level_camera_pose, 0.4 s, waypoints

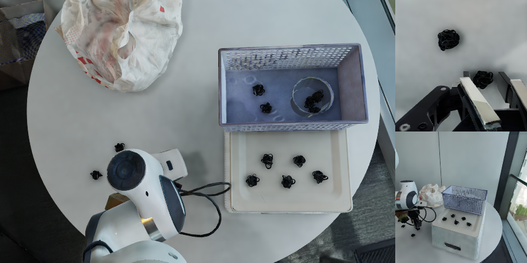R -163 918 48, 0 100 0, -92 0 40, 40. Camera 933, -7 98 19, 100 7 0
R459729262500600500408500540040

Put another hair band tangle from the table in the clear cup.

R459729262500600499408500540040
